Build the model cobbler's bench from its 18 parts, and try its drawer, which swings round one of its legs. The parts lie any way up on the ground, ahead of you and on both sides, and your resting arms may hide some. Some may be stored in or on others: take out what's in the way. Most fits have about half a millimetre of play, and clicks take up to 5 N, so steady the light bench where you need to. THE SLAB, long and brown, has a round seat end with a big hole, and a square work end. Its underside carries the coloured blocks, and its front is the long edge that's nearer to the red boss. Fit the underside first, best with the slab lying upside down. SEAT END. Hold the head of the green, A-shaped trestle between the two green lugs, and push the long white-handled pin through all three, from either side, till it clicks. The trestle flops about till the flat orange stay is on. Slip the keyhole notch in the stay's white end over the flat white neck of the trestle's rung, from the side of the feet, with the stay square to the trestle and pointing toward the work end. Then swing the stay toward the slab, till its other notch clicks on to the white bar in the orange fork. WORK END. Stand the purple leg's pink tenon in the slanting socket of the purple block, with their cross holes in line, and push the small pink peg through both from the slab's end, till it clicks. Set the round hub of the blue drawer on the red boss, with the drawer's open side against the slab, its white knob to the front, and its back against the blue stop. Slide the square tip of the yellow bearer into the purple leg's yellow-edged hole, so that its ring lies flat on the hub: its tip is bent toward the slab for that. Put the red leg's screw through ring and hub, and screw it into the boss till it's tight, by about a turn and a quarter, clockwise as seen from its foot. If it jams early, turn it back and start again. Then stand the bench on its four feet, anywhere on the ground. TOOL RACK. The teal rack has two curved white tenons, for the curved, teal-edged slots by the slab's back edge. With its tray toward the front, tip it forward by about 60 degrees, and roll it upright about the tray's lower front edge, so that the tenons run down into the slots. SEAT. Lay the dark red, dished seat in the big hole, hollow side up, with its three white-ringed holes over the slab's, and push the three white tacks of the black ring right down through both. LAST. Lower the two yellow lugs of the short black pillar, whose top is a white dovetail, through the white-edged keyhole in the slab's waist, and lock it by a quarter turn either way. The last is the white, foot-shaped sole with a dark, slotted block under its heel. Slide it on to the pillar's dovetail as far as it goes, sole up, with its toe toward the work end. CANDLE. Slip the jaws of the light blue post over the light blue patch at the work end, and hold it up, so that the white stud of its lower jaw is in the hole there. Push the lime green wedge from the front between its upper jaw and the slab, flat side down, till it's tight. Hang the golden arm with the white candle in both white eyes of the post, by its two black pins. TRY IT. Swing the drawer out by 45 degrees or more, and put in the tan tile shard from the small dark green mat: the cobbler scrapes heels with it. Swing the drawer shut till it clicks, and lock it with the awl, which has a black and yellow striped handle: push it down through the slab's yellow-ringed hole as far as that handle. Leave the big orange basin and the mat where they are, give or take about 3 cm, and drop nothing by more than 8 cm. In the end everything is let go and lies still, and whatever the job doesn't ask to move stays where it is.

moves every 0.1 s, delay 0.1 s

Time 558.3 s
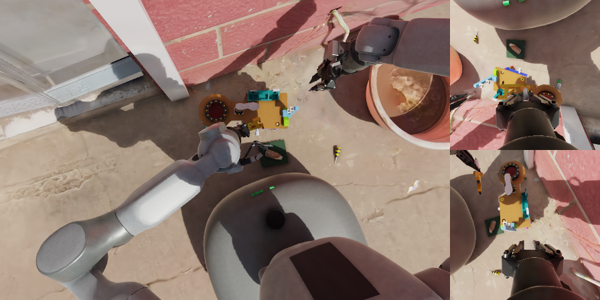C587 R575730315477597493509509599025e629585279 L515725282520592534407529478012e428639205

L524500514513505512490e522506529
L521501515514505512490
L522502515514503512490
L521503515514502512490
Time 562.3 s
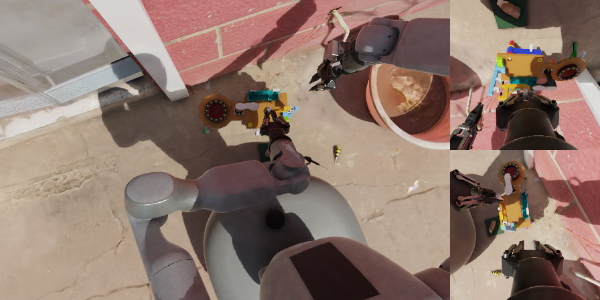C587 R575730315477597493509509599025e629585279 L539731296494571571400499493012e459651228

L506500501
L506500501
L506500501
L503500501
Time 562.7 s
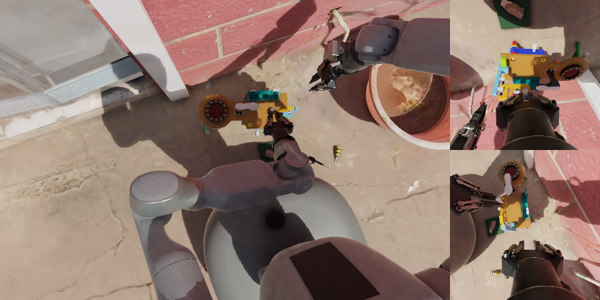C587 R575730315477597493509509599025e629585279 L542731296494570571400499493012e461652228

hold
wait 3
L500501501
L500502501
L500503500
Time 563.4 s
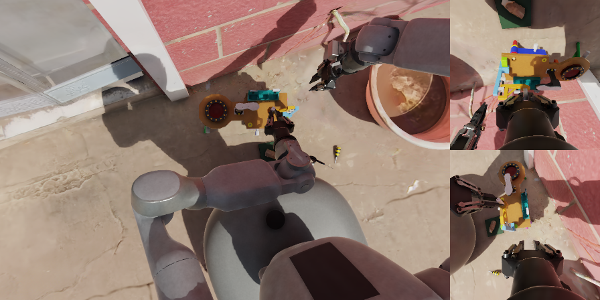C587 R575730315477597493509509599025e629585279 L542731297494571571400499492012e462652229

L501503500
L501503500
L501505500e500507494
L500507499e500509493
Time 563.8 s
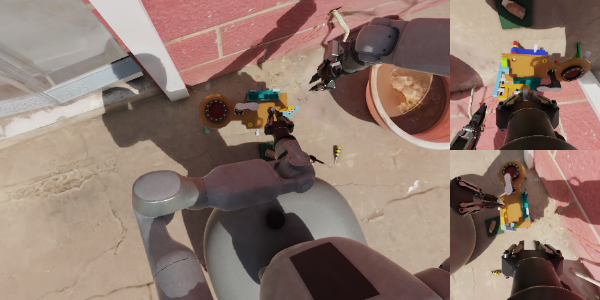C587 R575730315477597493509509599025e629585279 L542732297494570571400499492012e462653228

L499508499
L499507501
L499505501
L499503500
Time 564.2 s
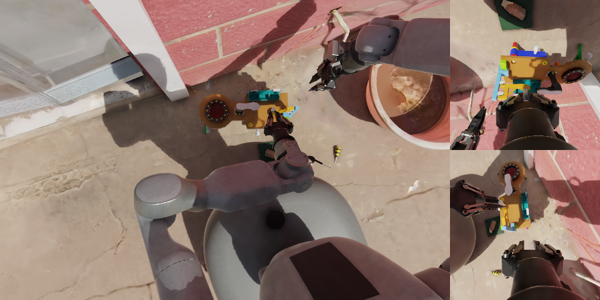C587 R575730315477597493509509599025e629585279 L542735297494571570400499492012e462655227

hold
hold
hold
hold
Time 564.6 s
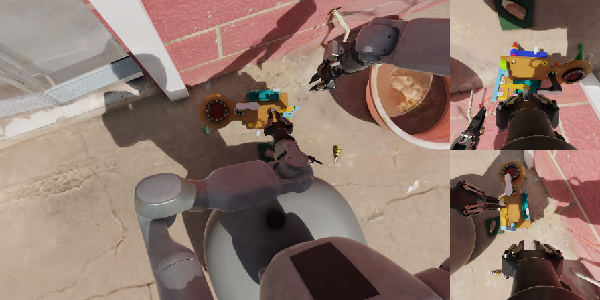C587 R575730315477597493509509599025e629585279 L542735297494571571400499492012e463655226

L500501500500500500516
L500501500500500500516
L500500499500500500513
hold
hold
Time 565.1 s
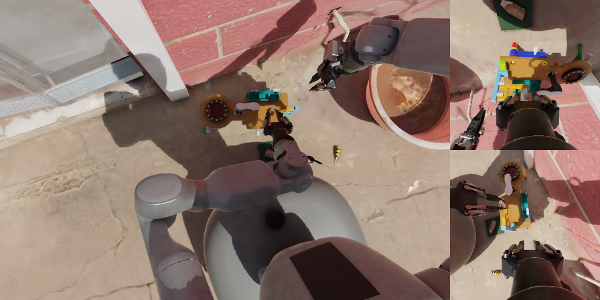C587 R575730315477597493509509599025e629585279 L542735297494571571400499492026e462655226

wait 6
L501491492
L502482483
L505481477498500497500
L505484475496499495500
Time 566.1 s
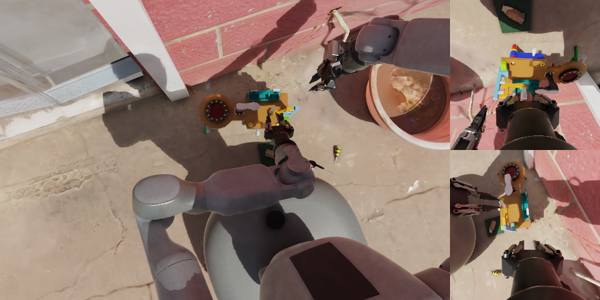C587 R575730315477597493509509599025e629585279 L542731292494571570400499492026e461655226

L504498480491497490500
L506511485488496486500
L501517489487493487506
L501517489487492488506
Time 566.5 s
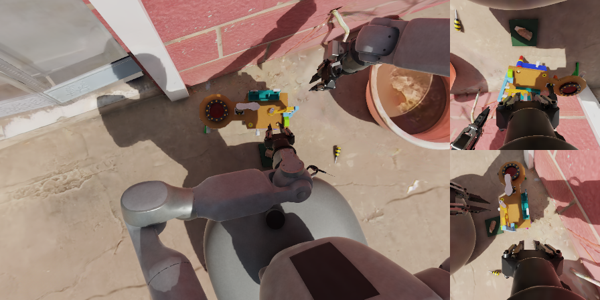C587 R575730315477597493509509599025e629585279 L543733284502580559402512486027e456656222

L501516491488491489507
L499517491488491489500
L501518490487490490505e497502495
L499518491487489491500e499501497
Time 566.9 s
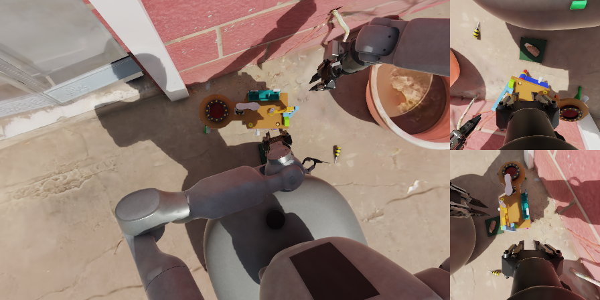C587 R575730315477597493509509599025e629585279 L544740278509590544407524471034e454658217

L501516494488488492500
L500516493488487492500
L501517491488487492505
L501516491488486493505
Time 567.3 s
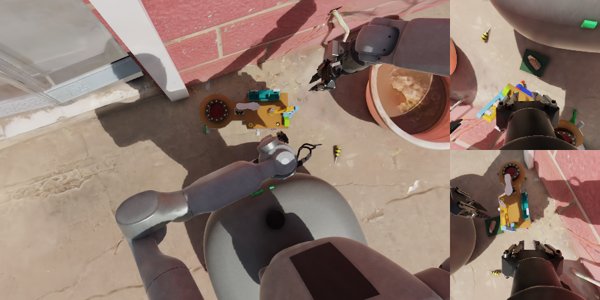C587 R575730315477597493509509599025e629585279 L545747274514595528417527451037e454661215

L500517492488486494505
L502516492488486494500e505505498
L501516492489485495500e506504499
L500516493489485496500
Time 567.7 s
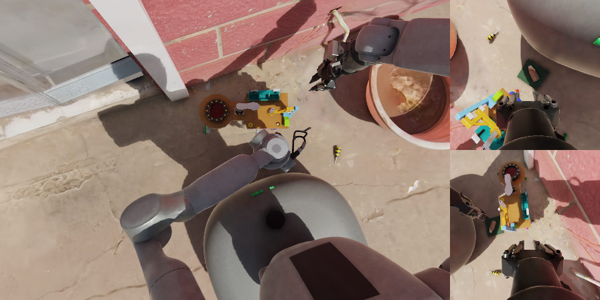C587 R575730315477597493509509599025e629585279 L545754269518597515431523431042e456664212

L502516491489485496505
L501516491488485497505
L501510495493491498500
L501508498495492498500
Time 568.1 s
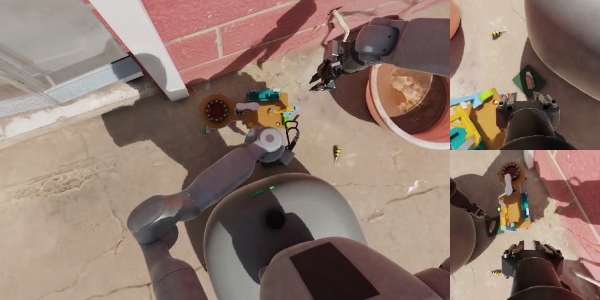C587 R575730315477597493509509599025e629585279 L545760265521598503447514416046e459667210

L502509495493490498500e504501502
L501510495493490498500e504500503
L500506499497495500500
L500504499497496500505
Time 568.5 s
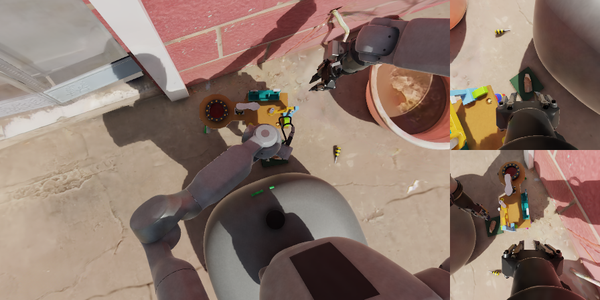C587 R575730315477597493509509599025e629585279 L545763263523597498459508409047e460668210

L503505497496495499505
L502506497495493499500
L502506496495493499500
L502506497495494499500
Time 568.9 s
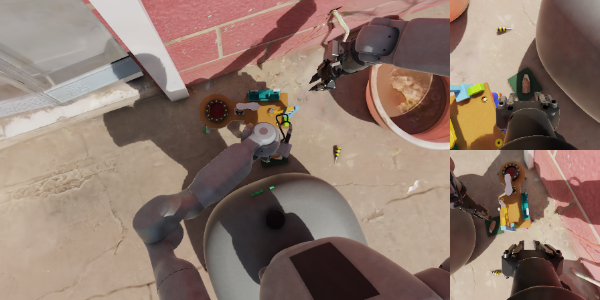C587 R575730315477597493509509599025e629585279 L546765262524597494465503406051e462669210

L501504498497496499500
hold
hold
hold
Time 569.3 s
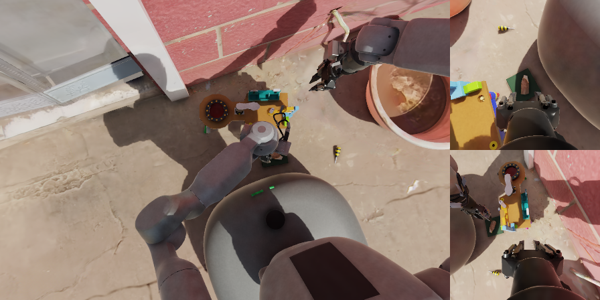C587 R575730315477597493509509599025e629585279 L546766261525597492469500405051e463671209

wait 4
L504514499500502500500
L507529497500504500500
L505525495500503500500
L503523495500502501500
L505525498500503501500
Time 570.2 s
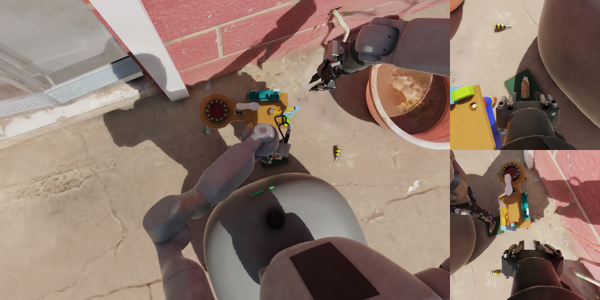C587 R575730315477597493509509599025e629585279 L548774260525596492467501406051e467673209

L506525495
L503521496
L502514498
L502510497e504499504
